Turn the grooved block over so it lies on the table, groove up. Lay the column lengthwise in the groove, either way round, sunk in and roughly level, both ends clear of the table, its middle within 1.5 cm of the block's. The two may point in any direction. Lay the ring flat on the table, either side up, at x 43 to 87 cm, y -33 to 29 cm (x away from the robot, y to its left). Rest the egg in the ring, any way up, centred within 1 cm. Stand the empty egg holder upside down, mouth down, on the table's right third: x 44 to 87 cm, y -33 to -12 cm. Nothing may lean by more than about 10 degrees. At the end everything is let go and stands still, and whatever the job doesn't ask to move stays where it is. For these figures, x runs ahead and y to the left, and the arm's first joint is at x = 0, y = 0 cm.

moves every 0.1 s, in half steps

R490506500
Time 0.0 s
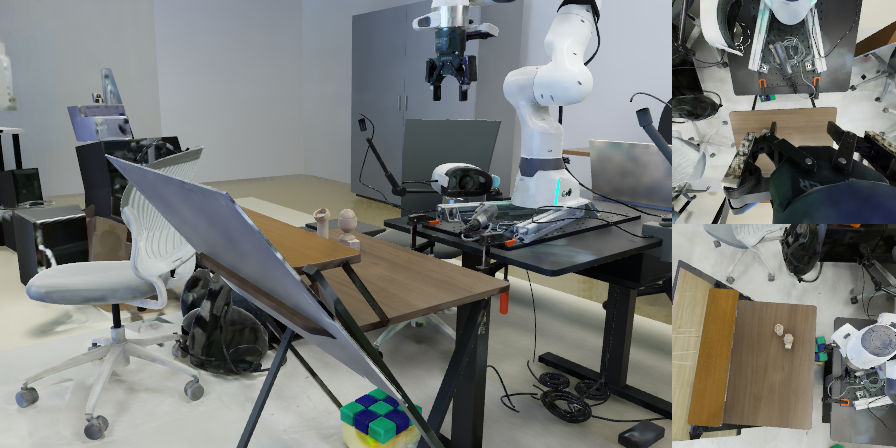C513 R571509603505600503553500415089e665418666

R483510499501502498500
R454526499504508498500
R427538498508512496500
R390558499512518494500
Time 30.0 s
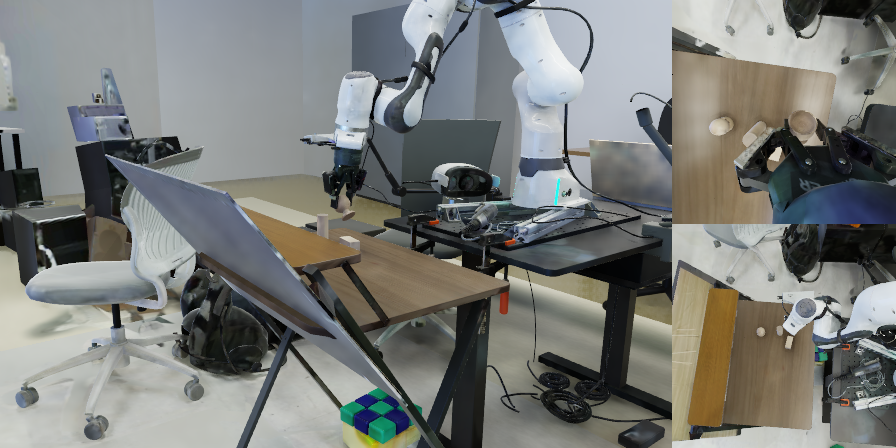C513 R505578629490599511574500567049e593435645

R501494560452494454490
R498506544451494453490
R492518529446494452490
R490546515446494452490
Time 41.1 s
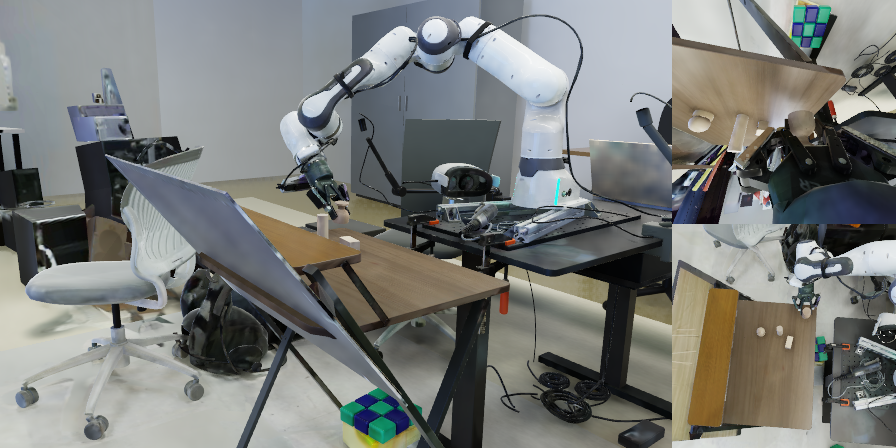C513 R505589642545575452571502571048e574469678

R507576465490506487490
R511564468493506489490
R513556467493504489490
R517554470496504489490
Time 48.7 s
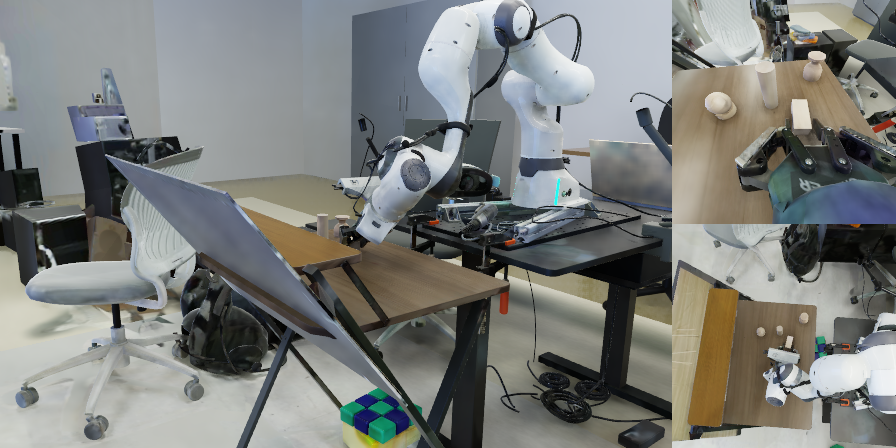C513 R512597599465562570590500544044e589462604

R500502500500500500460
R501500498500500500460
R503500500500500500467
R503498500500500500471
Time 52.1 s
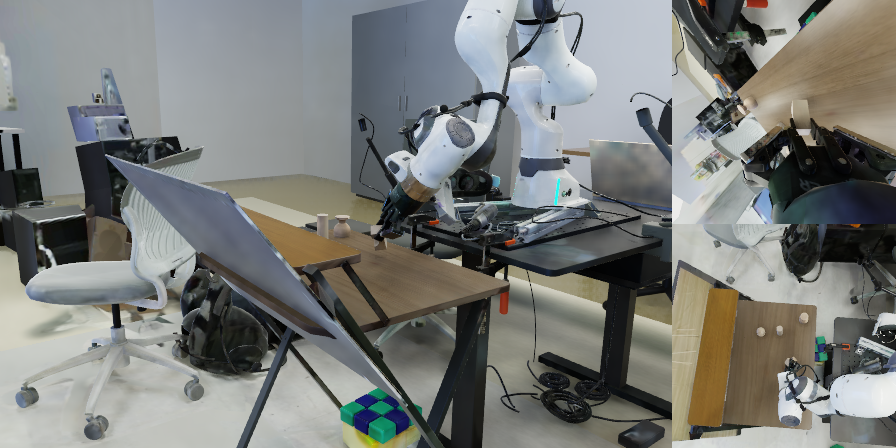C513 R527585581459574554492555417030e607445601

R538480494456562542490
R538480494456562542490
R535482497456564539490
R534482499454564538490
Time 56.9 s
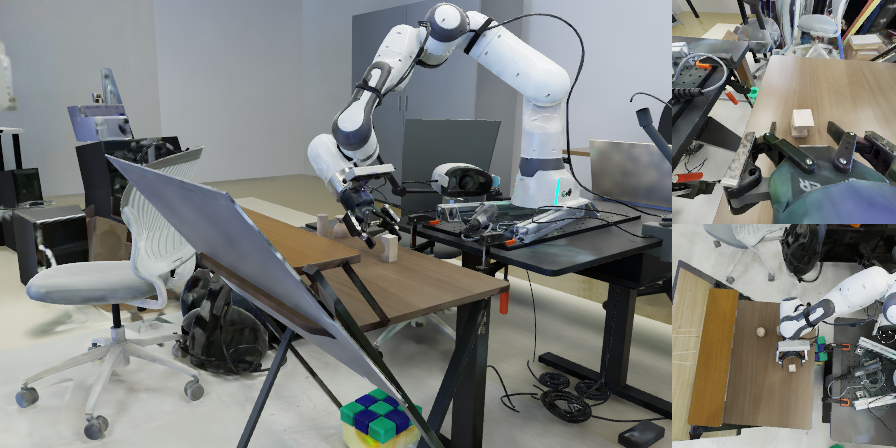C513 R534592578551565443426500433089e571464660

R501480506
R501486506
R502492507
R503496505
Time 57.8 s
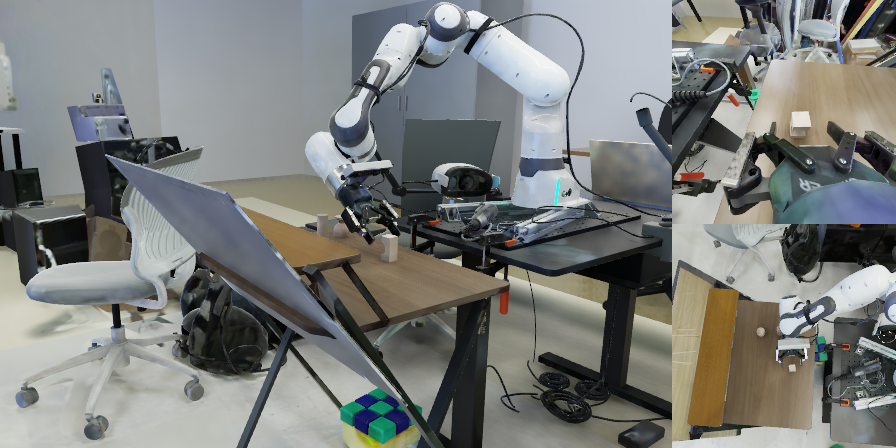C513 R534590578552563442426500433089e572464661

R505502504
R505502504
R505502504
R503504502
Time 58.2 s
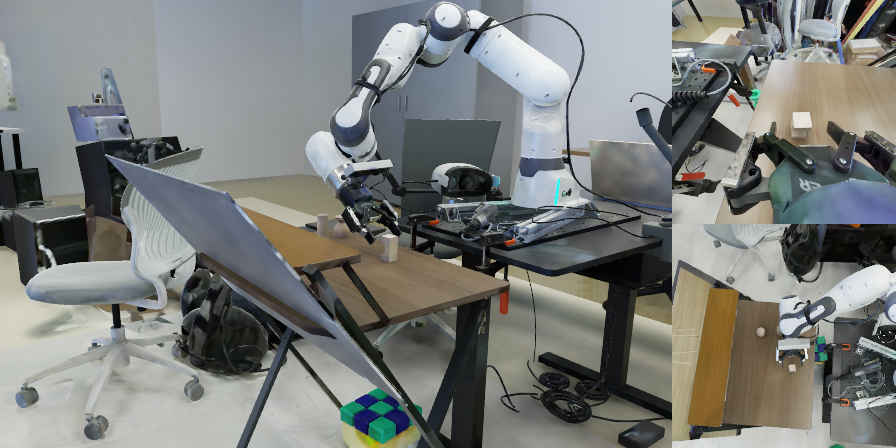C513 R534590578553563443426500432089e572463661

R500504503
R499504502
hold
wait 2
R499502502502502501460
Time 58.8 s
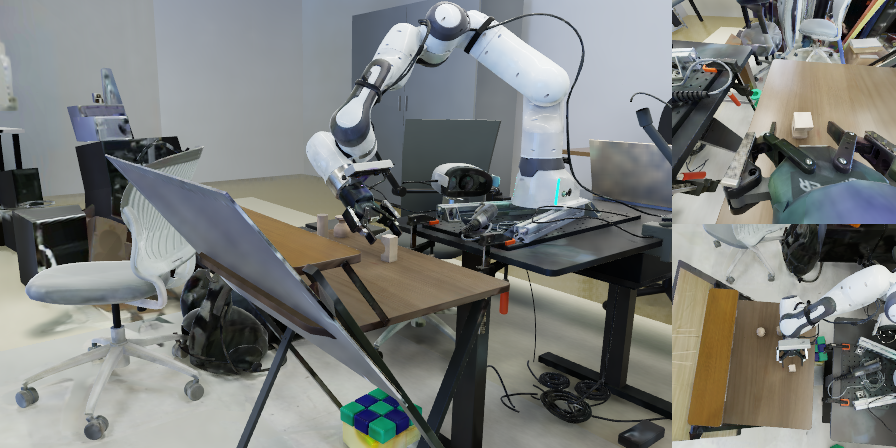C513 R534590578553563443426500432089e572463661

R497502500502502501460
R498502499500502500460
R498502499500502500460
R500502497500502500460
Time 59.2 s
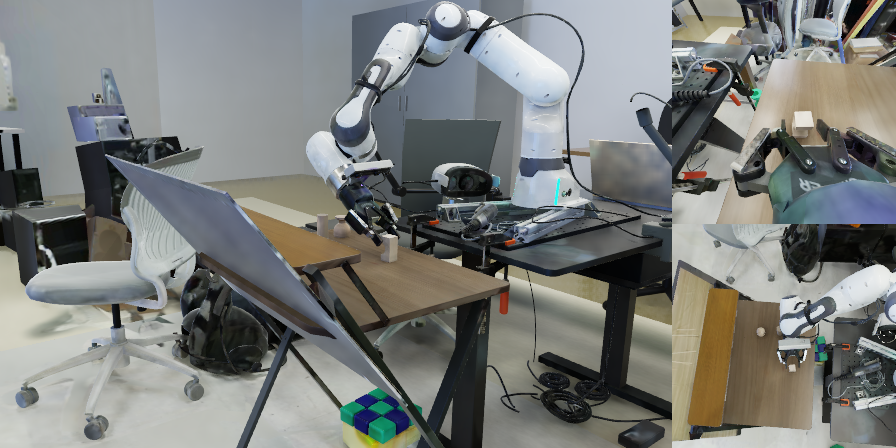C513 R534590579553563443426500432054e572463661

R500502497500502500460
R500500497500502500460
R498500496500500500460
R498498496500500500469
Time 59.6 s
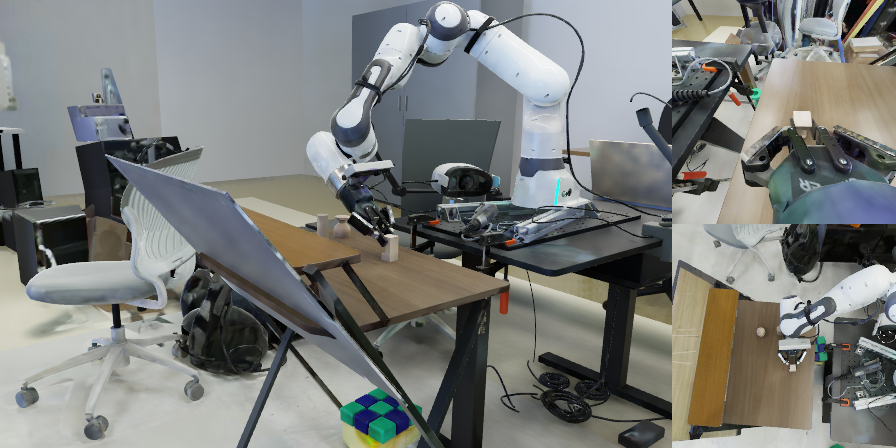C513 R534590579552563443426500432030e572463661

R500500497500500500471
R500500497500500500471
R498500499500500500471
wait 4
R498490499
R498482499
R498464499495496506490
R500448500491492511490
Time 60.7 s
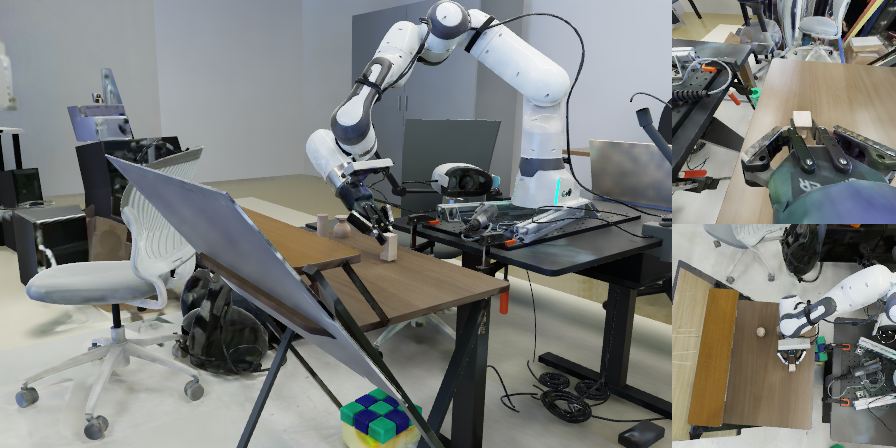C513 R533588578552565444427500432030e573462660

R503452500482480526490
R507462501472470539490
R510476503463462553490
R512490507458456559490
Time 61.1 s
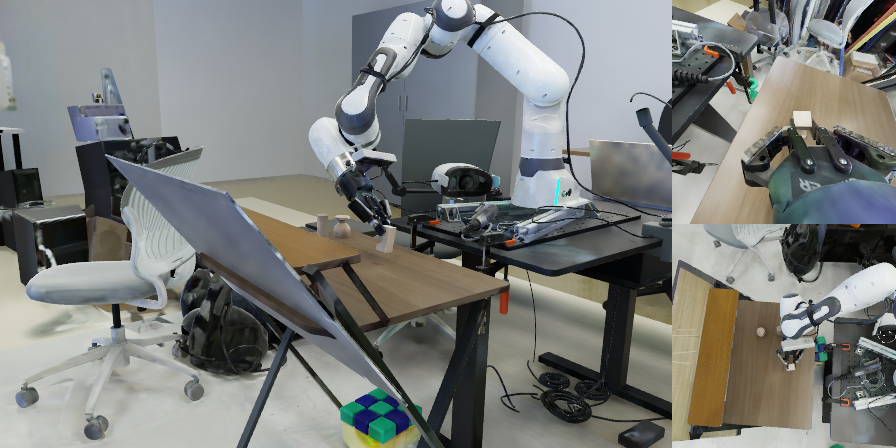C513 R532584577547568443439478424030e575457661

R514496511457450563490
R513498513460448566490
R510500513464444568490
R508498512464444571490
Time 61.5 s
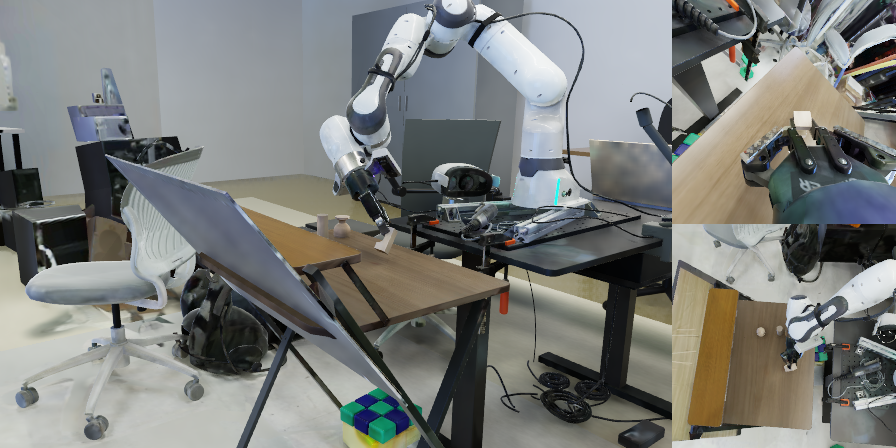C513 R533585579539571441470449419030e577456667

R507496511465442572490
R506496512467442571490
R504498511468440572490
R501498508468440572490
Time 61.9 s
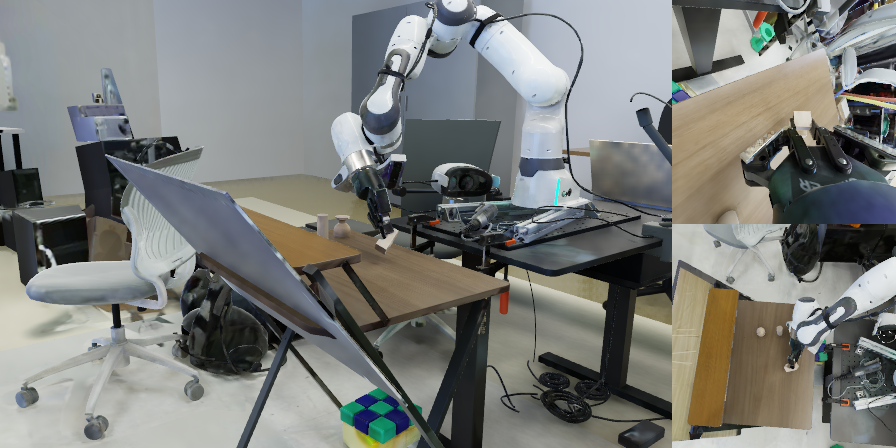C513 R534586580532574441507436424030e579455672

R499498504470440573490
R497498500471440572490
R497498498471440572490
R494496495473438573490
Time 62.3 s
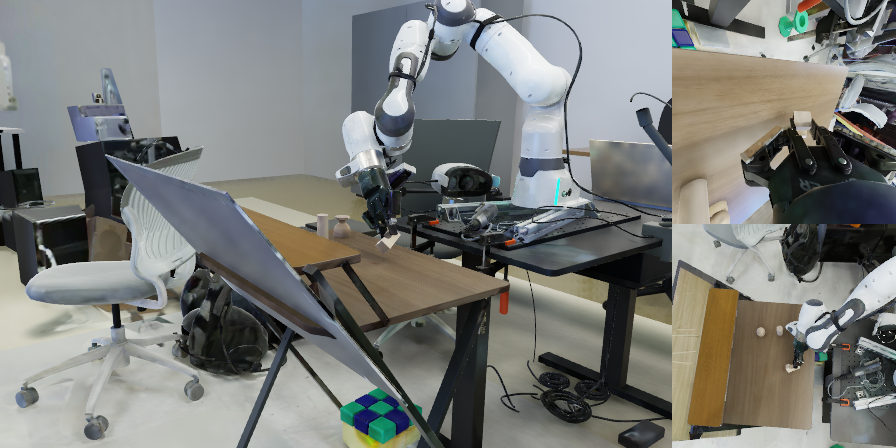C513 R535588582524577441550438439030e580456678

R492494494473438573490
R491490493474438574490
R489488491477438574490
R487486490477440574490
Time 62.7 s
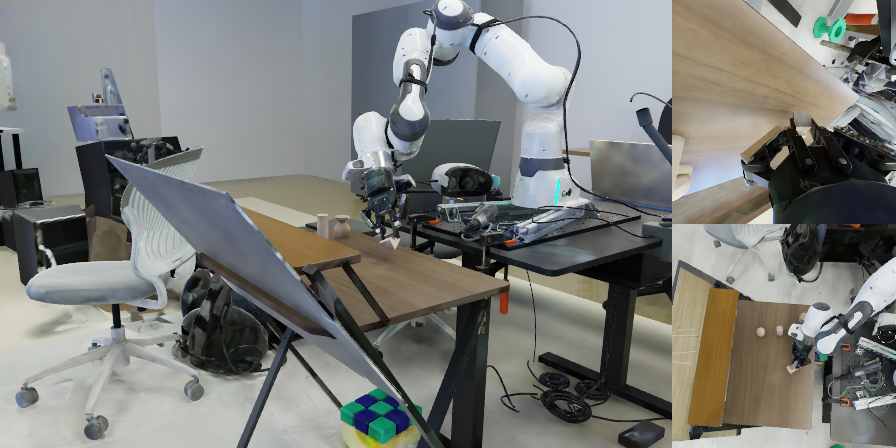C513 R535589583514579441586461469030e581459684

R486490489479442571490
R484494488482446567490
R483512489485458554490
R483530492486466543490
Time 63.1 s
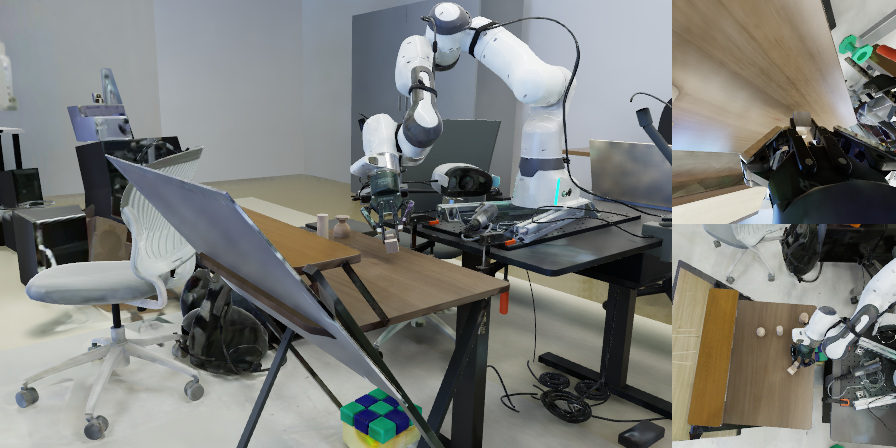C513 R536591583507579439599486494030e581463687

R483538492489478530490
R480542489489488520490
R478532485492494514490
R474522482494496511490
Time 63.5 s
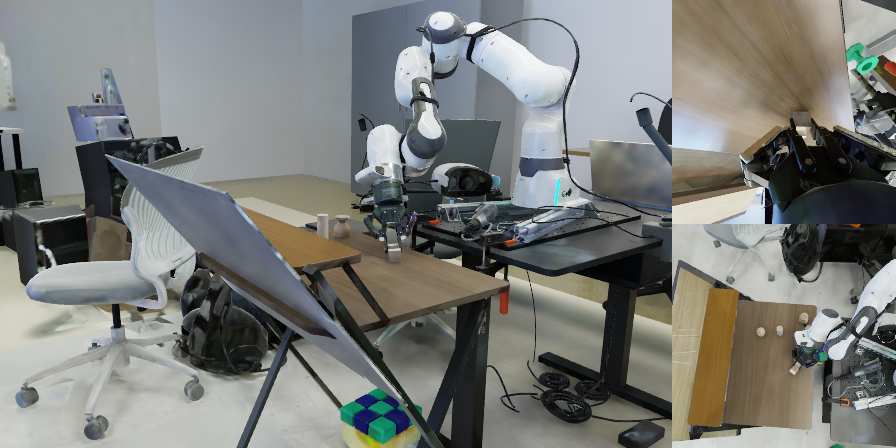C513 R537597584505578438600493499030e579468689

R471510482494496511490
R471508485495496509490
R472508488495496509490
R473508489497496508490
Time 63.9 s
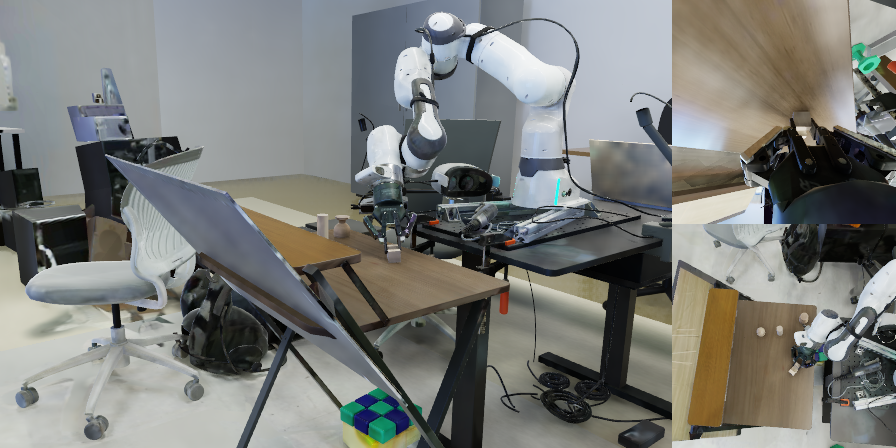C513 R537597583505578438600493500030e579468689

R475508490497496508490
R475508490497496508490
R476506491495498506490
R482506493
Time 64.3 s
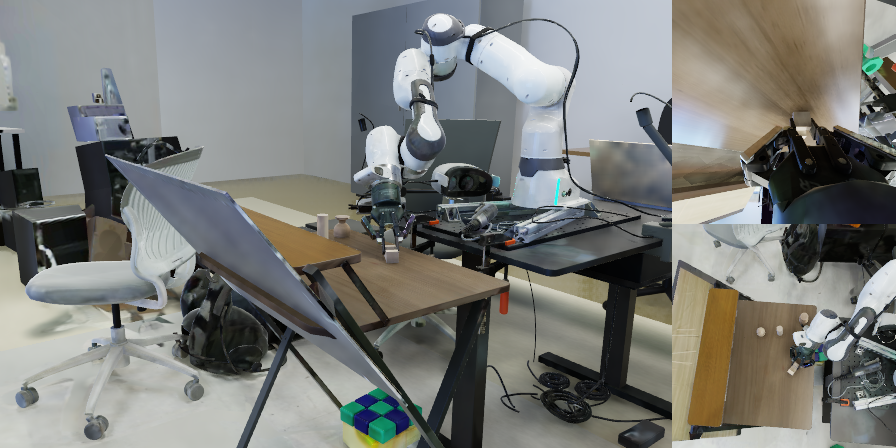C513 R535597582504578437600496501030e578469688

R485506496
R488506498
R490506500
R492506501
R492506501
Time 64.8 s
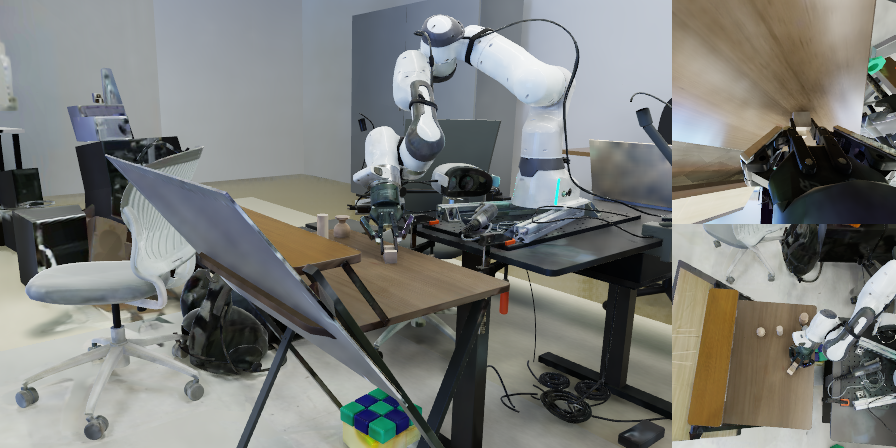C513 R534597582504578437600496502030e578470689

R494504501499500502540
R497502500499500502540
R496496505499500502540
R496484505497500500540
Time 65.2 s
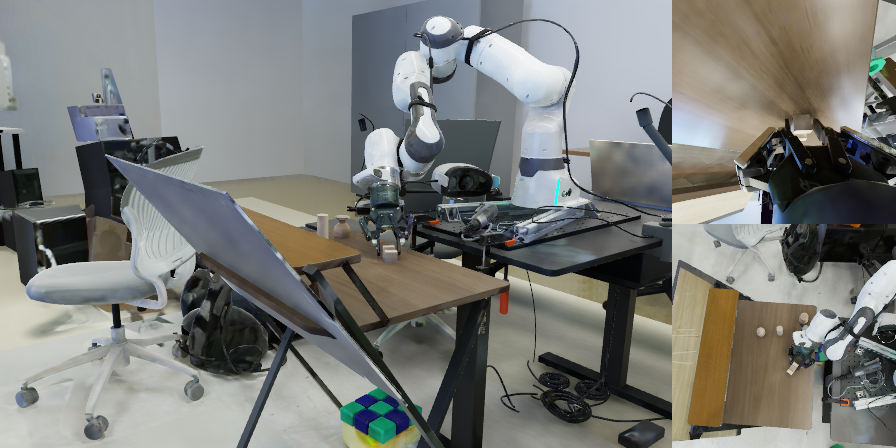C513 R534599583504578437600496501051e578471689

R494458513497500500540
R493436522497500500534
R477402545497498500526
R468378569497496500517
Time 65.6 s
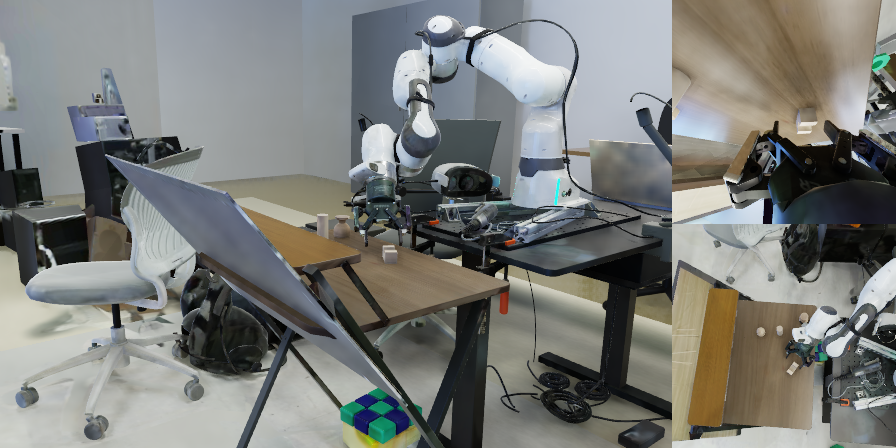C513 R531595583502576435600497500081e579470691

R442372592497494500508
R424376605498494499500
R402398603497494500500
R385416593493492499500
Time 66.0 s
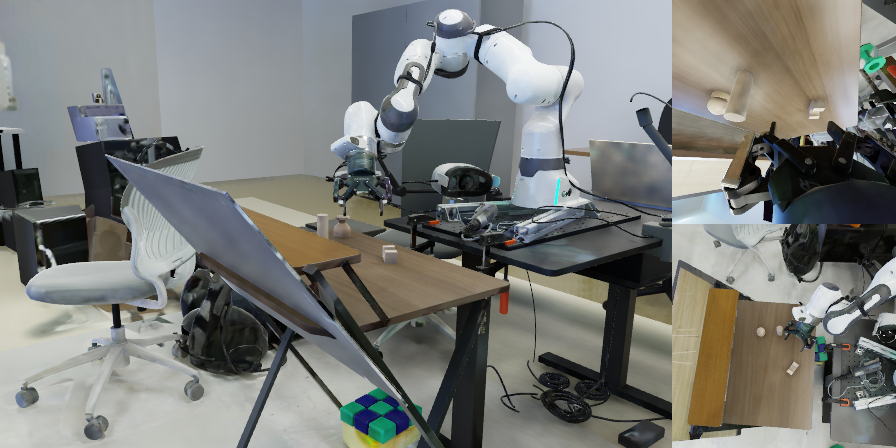C513 R517578599502575434600499501089e590466702

R381440572491492498500
R382456552488492498500
R399478524486494499500
R414498505486494499500
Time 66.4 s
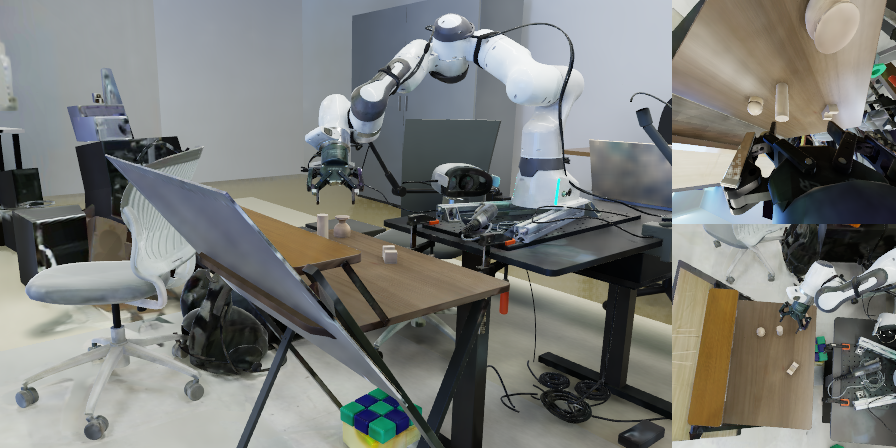C513 R500574610502574433600500503089e589470704

R438506491487494497500
R456506488490496497500
R475496490491496498500
R487486494494496498500
